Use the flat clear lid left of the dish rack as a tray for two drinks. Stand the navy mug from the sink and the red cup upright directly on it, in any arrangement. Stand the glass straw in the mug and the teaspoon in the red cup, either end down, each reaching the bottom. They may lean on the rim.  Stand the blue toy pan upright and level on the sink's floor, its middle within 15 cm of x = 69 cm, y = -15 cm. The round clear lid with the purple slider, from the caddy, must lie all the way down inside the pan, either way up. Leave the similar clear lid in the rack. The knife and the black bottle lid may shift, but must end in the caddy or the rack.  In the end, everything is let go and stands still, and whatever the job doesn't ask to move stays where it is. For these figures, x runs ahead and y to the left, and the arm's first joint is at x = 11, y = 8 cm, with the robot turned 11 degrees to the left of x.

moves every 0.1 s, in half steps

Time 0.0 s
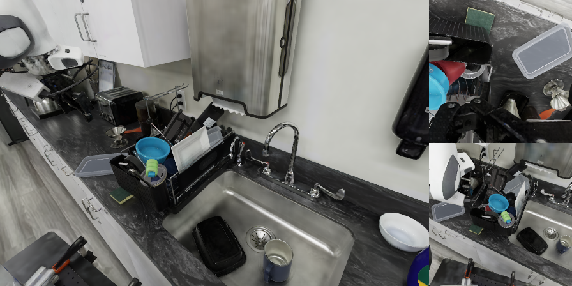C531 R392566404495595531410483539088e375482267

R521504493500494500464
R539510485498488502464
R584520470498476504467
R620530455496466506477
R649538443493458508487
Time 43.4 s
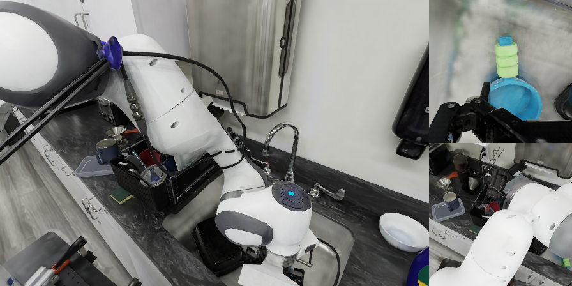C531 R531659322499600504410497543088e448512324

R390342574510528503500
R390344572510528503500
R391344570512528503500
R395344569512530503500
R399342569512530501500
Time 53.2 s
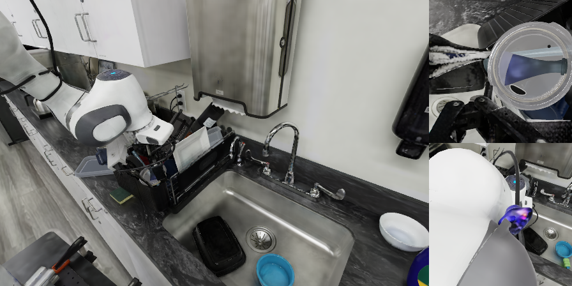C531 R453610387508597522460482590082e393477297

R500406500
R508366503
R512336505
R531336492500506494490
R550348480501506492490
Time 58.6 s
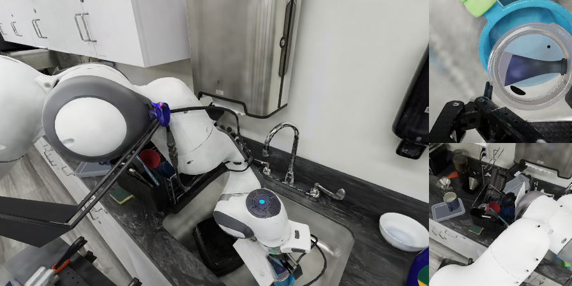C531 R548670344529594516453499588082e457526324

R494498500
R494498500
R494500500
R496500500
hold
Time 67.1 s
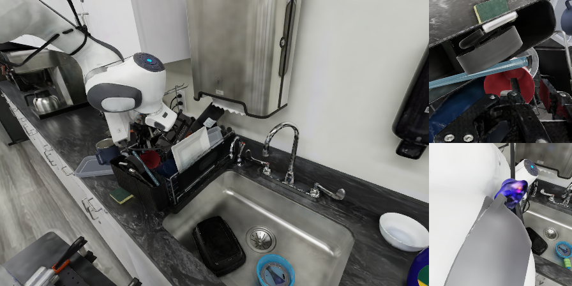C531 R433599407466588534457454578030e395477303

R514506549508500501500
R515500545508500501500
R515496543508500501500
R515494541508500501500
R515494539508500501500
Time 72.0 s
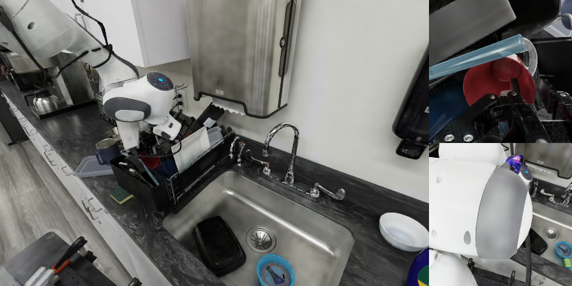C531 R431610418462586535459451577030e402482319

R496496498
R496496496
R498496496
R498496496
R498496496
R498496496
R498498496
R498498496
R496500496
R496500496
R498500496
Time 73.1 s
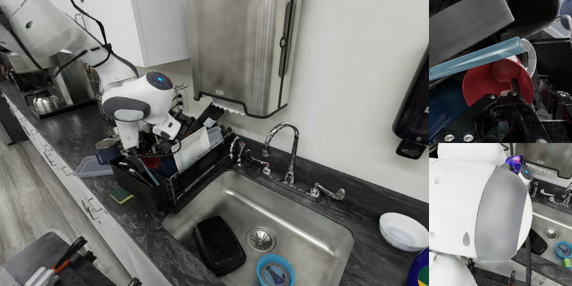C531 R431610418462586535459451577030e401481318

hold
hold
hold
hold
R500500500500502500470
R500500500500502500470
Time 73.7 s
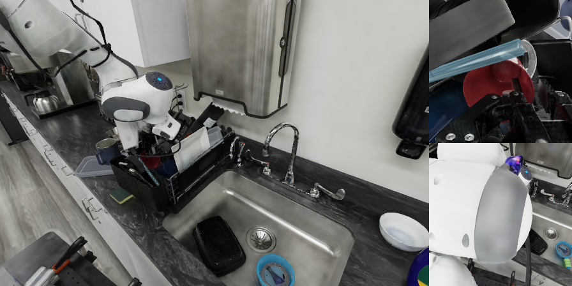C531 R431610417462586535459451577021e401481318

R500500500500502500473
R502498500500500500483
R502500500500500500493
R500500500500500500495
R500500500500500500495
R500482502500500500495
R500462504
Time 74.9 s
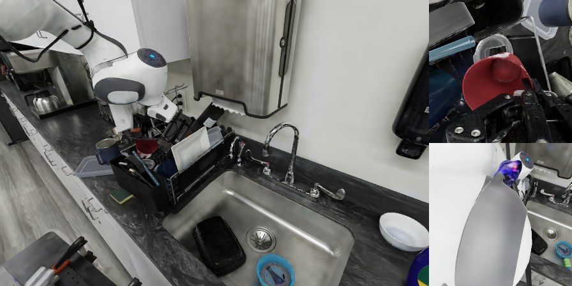C531 R431592421465585540459448575005e396478308

R427372513508502473495
R388414524488506465495
R365454536473512458495
R350492553463516457495
R349514569461518459495
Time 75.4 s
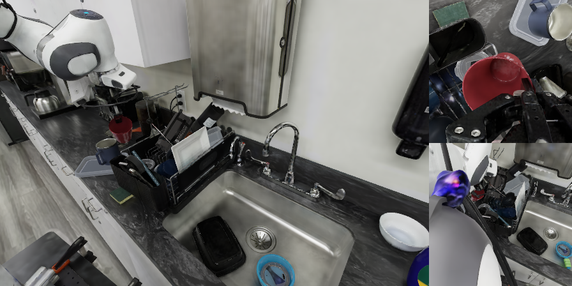C531 R407578425486594530453467582005e386477299

R353526586462518467495
R360534600464516475495
R366542611467512484495
R367550621469510490495
R365554625470508494495
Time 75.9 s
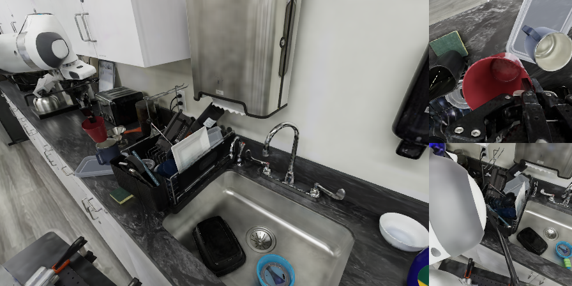C531 R378583436503599511456492589005e386480316

R361558626470508496495
R357558626470508496495
R352560628470508496495
R365572621472508496495
R381588614474508494495
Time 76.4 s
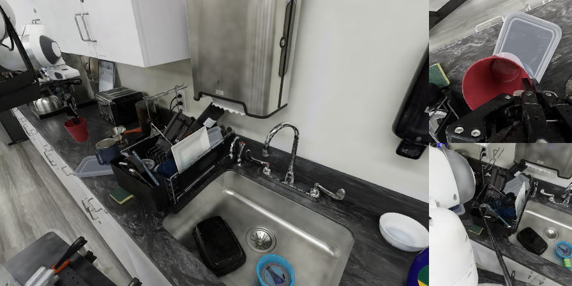C531 R351591452505600494458508591005e386495344

R421618593480508495495
R454642575486506495495
R484640555492504495495
R501624538496504496495
R506592532
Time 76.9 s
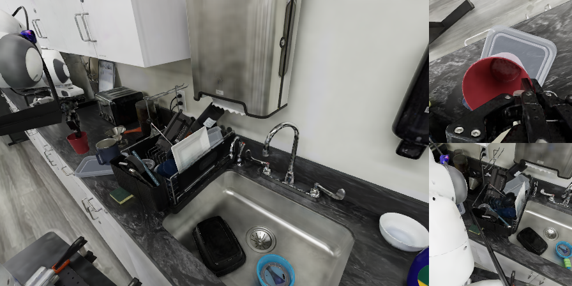C531 R343612460505599485461516591005e381512361

R504570528
R502550524504500494495
R500542522504500494495
R499534520504500494495
R501528520502500494495
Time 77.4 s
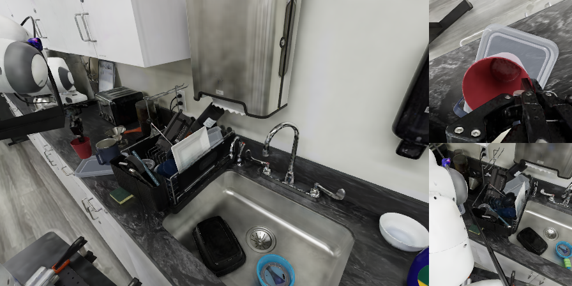C531 R343618460505599485461516591005e381516363

R501524520
R503522520
R503522518
R503522516
R501522514
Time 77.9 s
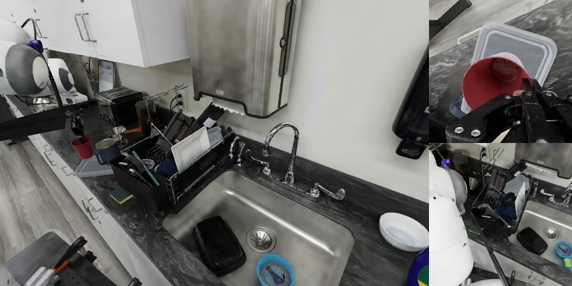C531 R343619462507599486461516591005e380517364

R499516510
R500508506
hold
R502494500
R502494498
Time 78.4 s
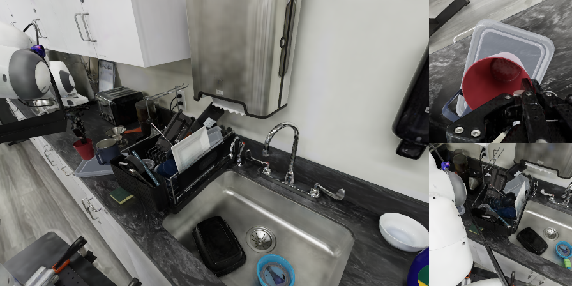C531 R343621464507599486462515591005e379519365

R502494496
R502496494
R503498492
R503498492
R500498494
R500498494
R500498494
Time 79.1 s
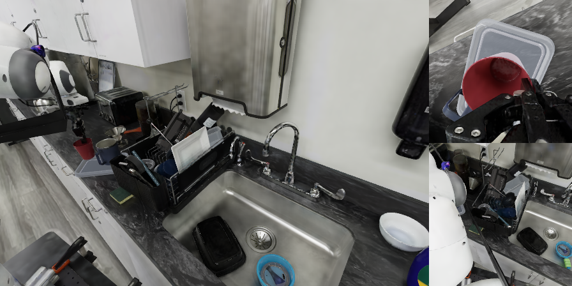C531 R343621463508599486462516591005e379519365

R500498496
R500498496
R500498496
R500498496
R500498496
R500498496
R500514496498500498495
R502530496494500496495
R502542498492500495495
R500552504494500496495
R497552512
R497548518
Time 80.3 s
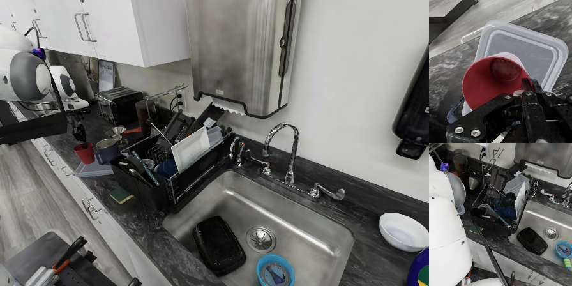C531 R344626460510598482462521590005e379521366

R496536522
R496524524
R494518526
R494514526
R494514524
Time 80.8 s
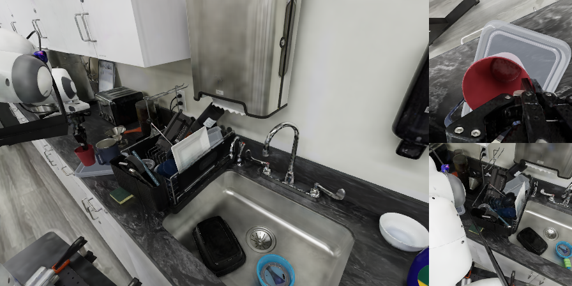C531 R344628460510598481462521590005e378523366

R494516524
R496514522
R497512518
R497506512
R498502506
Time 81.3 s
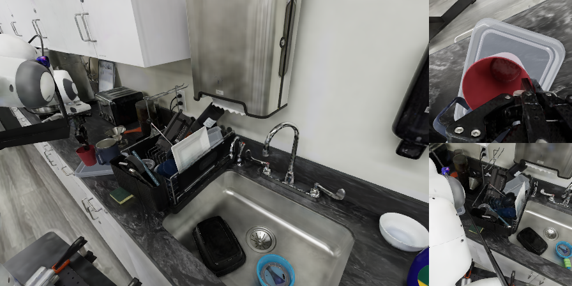C531 R344630462510598482462521590005e377525368

hold
hold
R500498498500500500522
R500496498500500500522
R500496498500500500520
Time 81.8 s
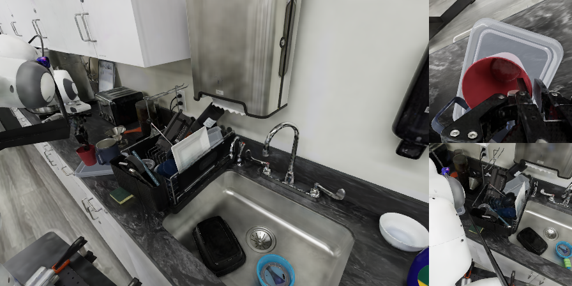C531 R343630463510598483462520590020e377526368

R500496498500500500511
hold
hold
hold
hold
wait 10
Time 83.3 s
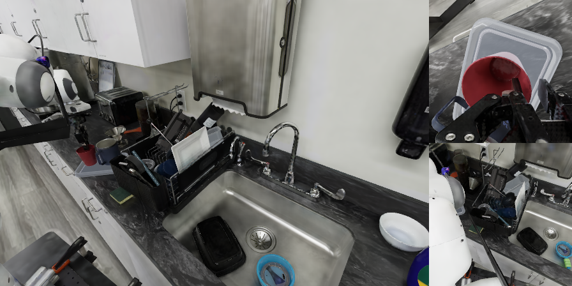C531 R343630463510598483462520590027e377525367

R502500496
R502502496
R502502496
R500482496
R500462496
R507422490500502498500
R511388485
R543384455504514498482
R571396427508526499482
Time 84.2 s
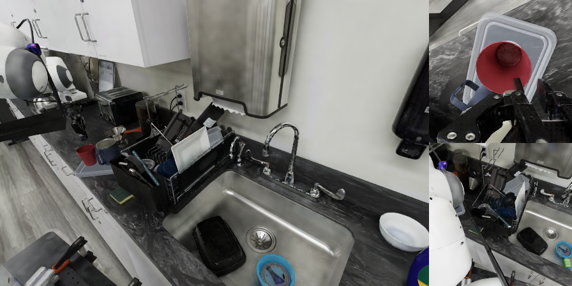C531 R346615463512598485465518592018e379517363

R606422391510536499486
R630442373514542499495
R641454358518546497500
R642462346518548497500
R636466337518548497500
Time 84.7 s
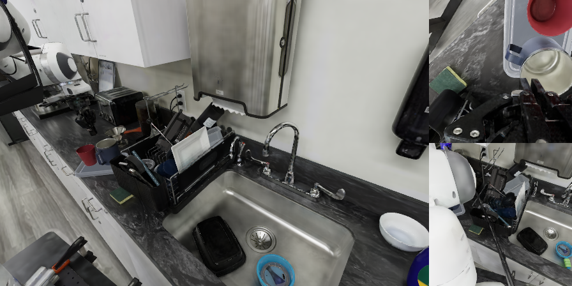C531 R370603446513599492491509599008e387493342

R630466341520546497500
R627466353524546498500
R624470365524546498500
R621488374524544498500
R617506386524540498500
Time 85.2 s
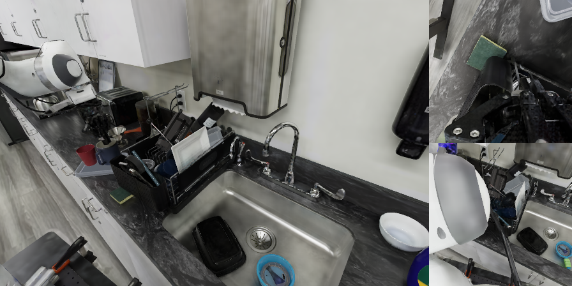C531 R395600423516599498518499598008e388480317

R597516409522534500500
R581520430520526499500
R553522458514516499500
R535524481510508499500
R520520499508504497500
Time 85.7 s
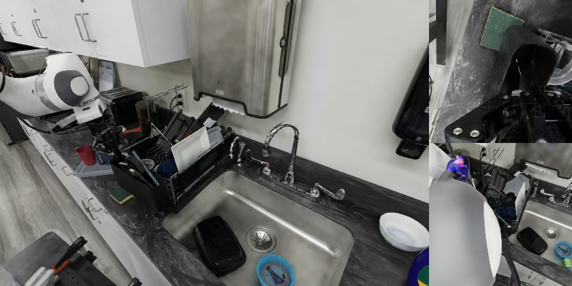C531 R410606406516599503535492593008e388477305

R513516511508500497500
R509508519506498498500
R506500523
R508496525
R508494527
R508494527
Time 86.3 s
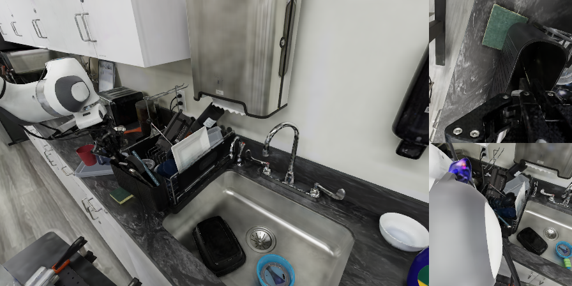C531 R411609404516599504536490593008e388477305

R506494527
R506496525
R505496520
R503498516
R501502512
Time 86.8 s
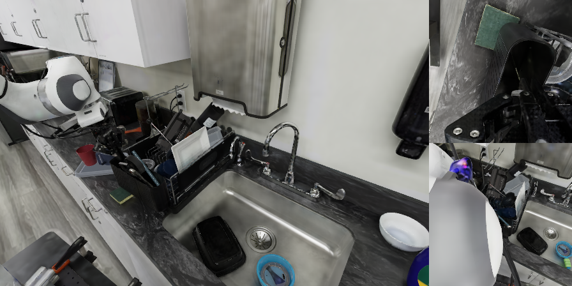C531 R412607407517598506535488593008e388477305

R500504506
R498504502
hold
hold
hold
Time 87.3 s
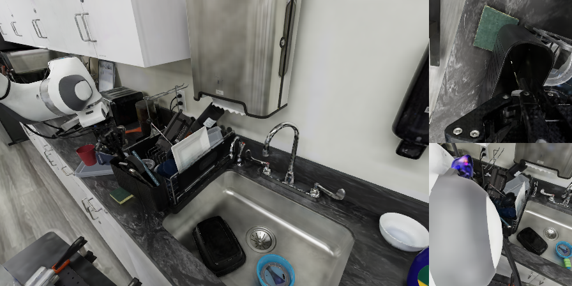C531 R412608408517598506535489593008e389478307

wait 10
R504510494
R509522493
R515540493
R518556495
R520566497
R520568499
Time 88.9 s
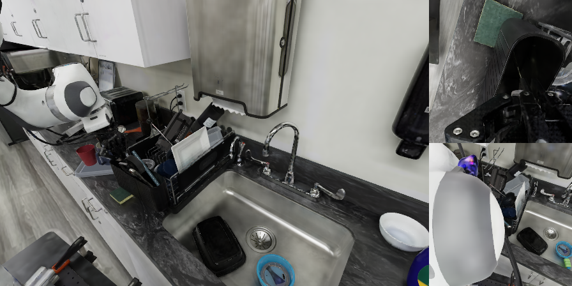C531 R414613406517598505533489594008e390478310

R518560497
R516548497
R510534499
R506522500
R502516502
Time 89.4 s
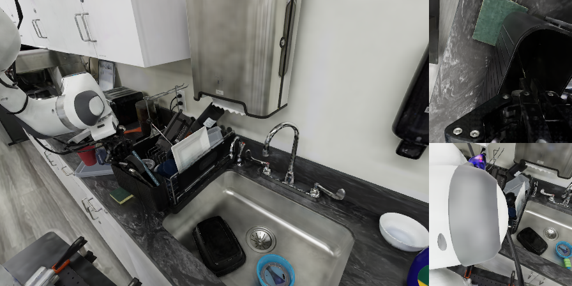C531 R417619406517598505533490594008e392479314

R500512502
R500512500
R500512500
R500512500
R500512500
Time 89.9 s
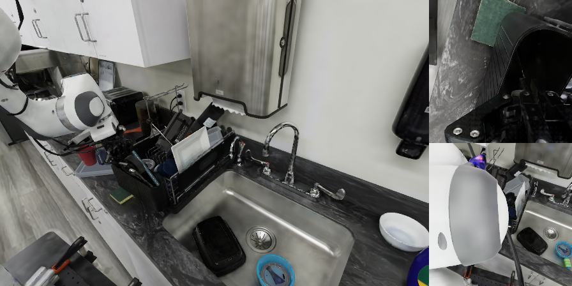C531 R417619406517598506534488593008e393479314

R500510500
R500504500500502500491
R500496500500502500491
R500494496498500500494
R498492496498500500495
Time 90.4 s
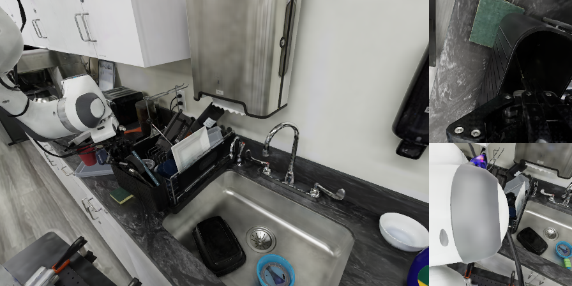C531 R417620406517598507535488593005e393479315

R496490494498500500495
R493488491498500500495
R491486489
R489484485
R489484485
R489484485
R489484485
R489484485
R489484487
R491486489
R494488494
R500492498
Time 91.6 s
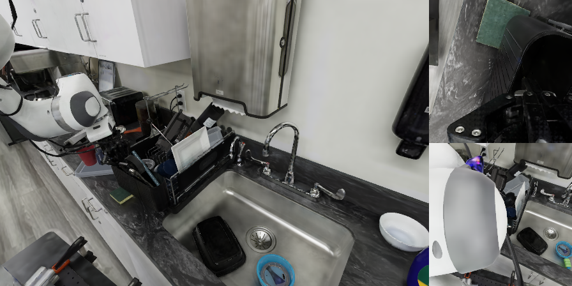C531 R415618404517598506535488593003e392479312

R502494502
R504498504
R502500502500500500514
R498502498500500500510
R498502498500500500508
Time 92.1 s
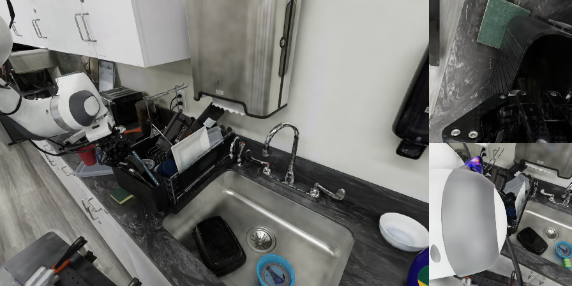C531 R415618404517598506535488593013e391479311

R498504496
R500508496
R502510494
R508512499
R514514505
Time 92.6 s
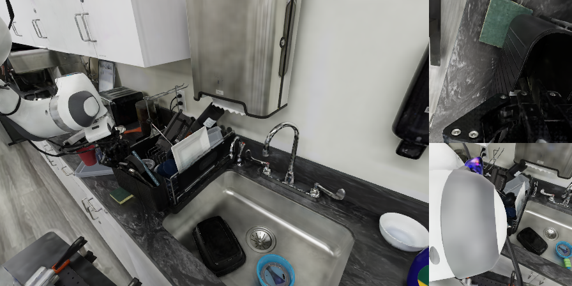C531 R415618403517598505536489593012e391478311

R514512507
R512512507
R507512509
R507512509
R507512509
R507512509
R505512508
R505512508
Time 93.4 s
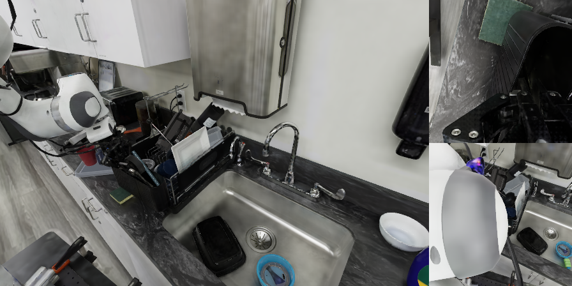C531 R416619403517598505536489592012e392479311

R503512508
R503508508
R501502508
R502500506
R500498504
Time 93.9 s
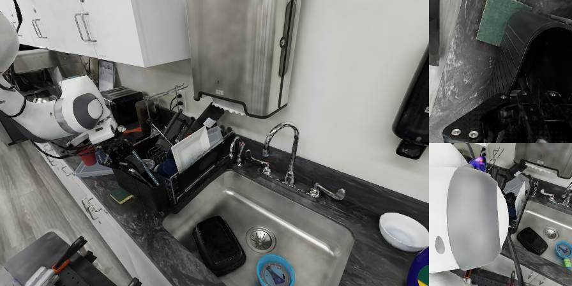C531 R417620404517598506535489593012e392479313

hold
hold
R500498502500500500487
R498498502500500500487
R498498500500500500491
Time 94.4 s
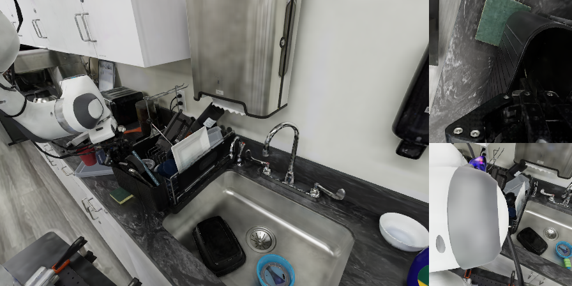C531 R417620404517598506535489593007e392479313

R498498500500500500493
R498498500500500500493
R498498500500500500493
R494480504
R489460507
R487416509
R487374509
R485338507
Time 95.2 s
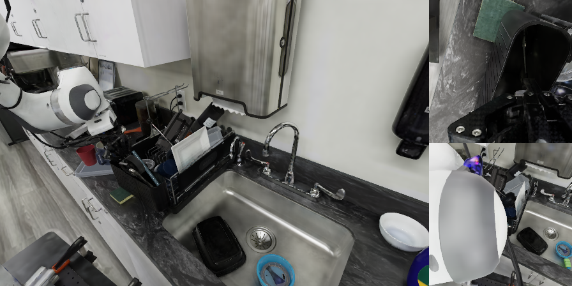C531 R417611406518598505534489593002e390478309

R482322501
R451350509496508500500
R424382521490514497500
R382434550484524493498
R352472576478532492498
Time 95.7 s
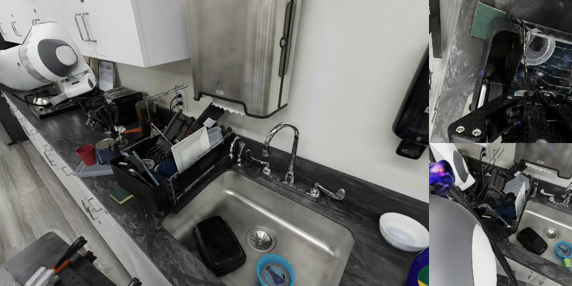C531 R411587411522598504538488592002e385477298

R339500595475536490498
R342516611473538488498
R349530619473536488498
R351538624475534488498
R355546622477532490498
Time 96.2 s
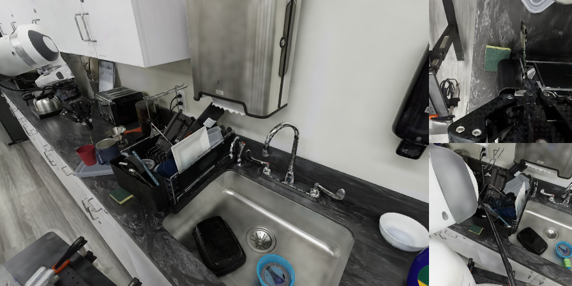C531 R378587429529595486556495583002e385484327

R355550618478528492498
R372544603482524493498
R389538588484520495498
R421532564488514495498
R445528546490512497498e449582568
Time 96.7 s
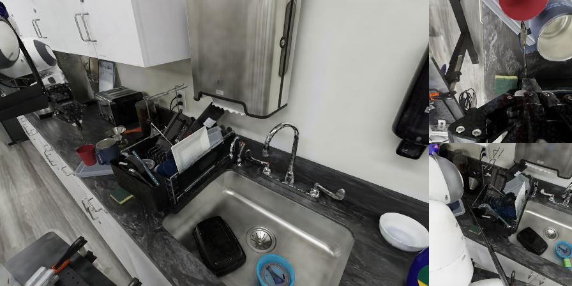C531 R358596445531592476565499576002e379503353

R468524526494508498498e459554539
R477520510494506500498
R478510496494504502498
R479500490494504504498
R481496487494504506498
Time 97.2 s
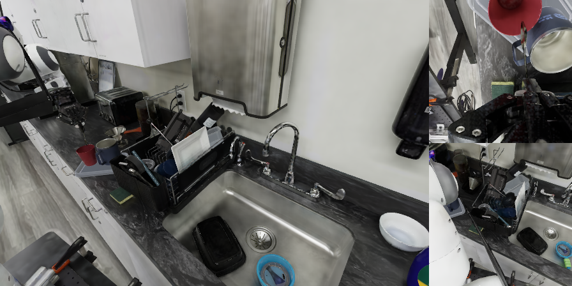C531 R357600449533591475565497576002e375509357

R481494485494504506498
R481494485494504506498
R481496483494504506498
R485496487496502504498
R489498491
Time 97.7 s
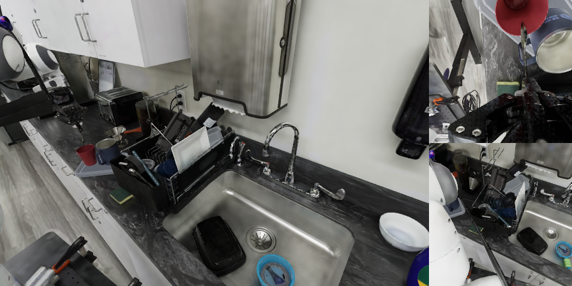C531 R355599448531591473567500575002e375509357

R494498496
hold
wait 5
R502520502500500498498
R502538502
R495566508
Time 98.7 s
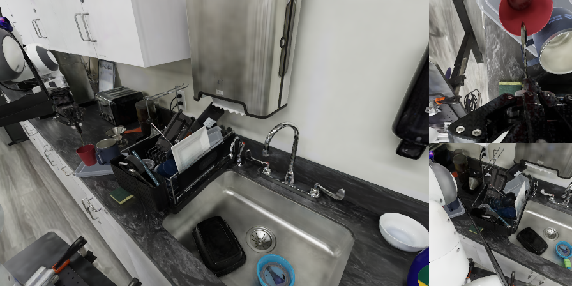C531 R355600447531591472567500574002e375509357

R489586515
R484598523e470548526
R482600527e464552525
R480584527
R480570525
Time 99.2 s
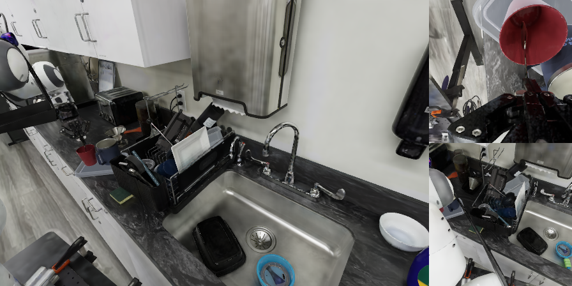C531 R353617448532590471567501574002e370516361

R486552521
R493540520
R495524516e484514505
R495514514e486510501
R495508512
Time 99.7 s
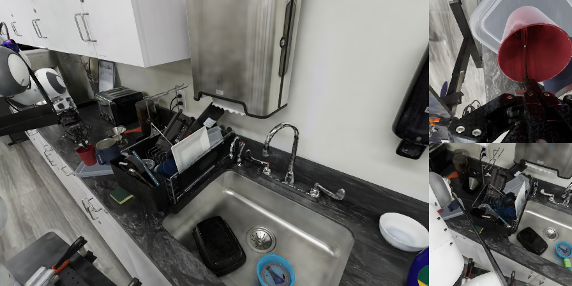C531 R352622449532590471568500574002e368520363

R493506512
R495506512
R497506512
R499506508
R500506504
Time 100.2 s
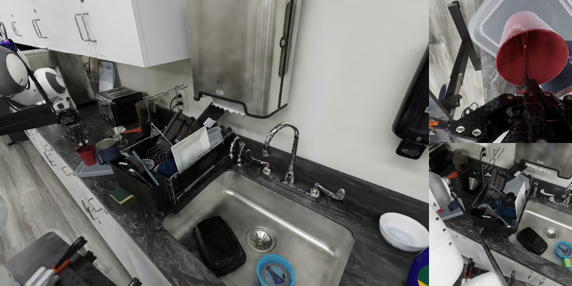C531 R352623451532591472567499574002e368520363

R500504502
hold
hold
R500500498498500500515
R498498498498500500515
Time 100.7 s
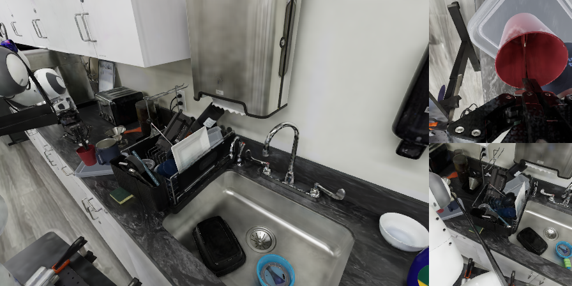C531 R352623451531591473567499574008e368520363

R500498498498502500513
hold
hold
hold
hold
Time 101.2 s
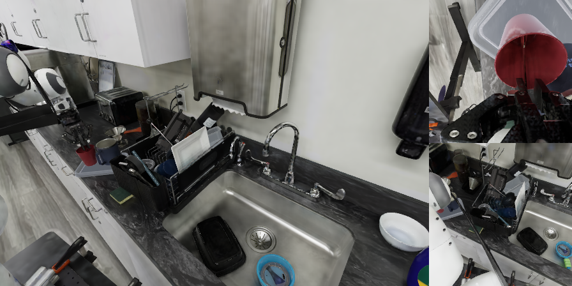C531 R351623451531591472567500574017e368520363

hold
hold
hold
hold
hold
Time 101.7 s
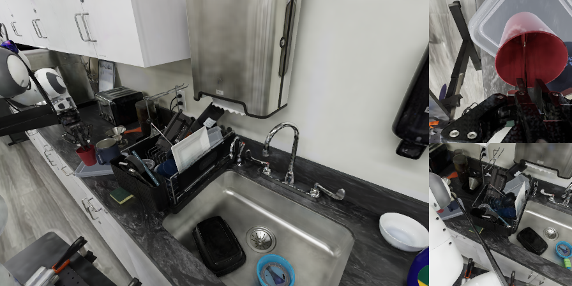C531 R352623451531591472567500574017e367521363

R498480504
R496462506
R500422506496490502511
R506390504492480503511
R527370492479460507508
